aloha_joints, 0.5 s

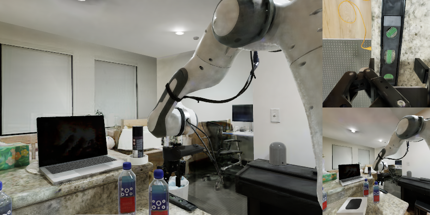R joints -8 17 -9 -120 5 137 -18, 556 -176 55, 0 0 -100, 3 100 0, 65. Camera 23 399 365, 72 -70 1, -70 -72 -1
[-0.146, 0.291, -0.165, -2.093, 0.079, 2.392, -0.310, 0.74]

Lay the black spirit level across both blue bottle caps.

[-0.147, 0.362, -0.163, -2.108, 0.103, 2.477, -0.311, 0.74]
